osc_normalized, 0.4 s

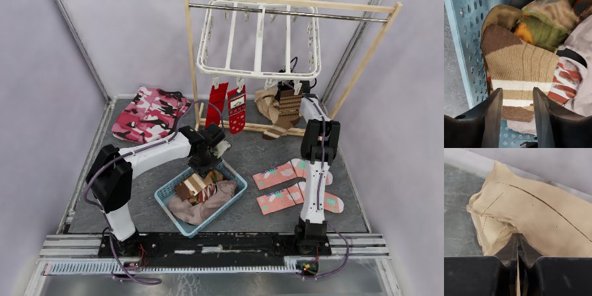R 662 -291 107, 81 35 -47, 40 -92 -1, 0. L 243 58 99, 21 -14 -97, -72 -69 -5, 31. Camera -193 1 891, 57 -2 -82, -1 -100 2

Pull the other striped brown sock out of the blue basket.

[0.004, 0.003, 0.002, 0.000, 0.000, 0.000, 1.00, 0.000, 0.000, -0.059, 0.007, 0.001, -0.013, 0.30]
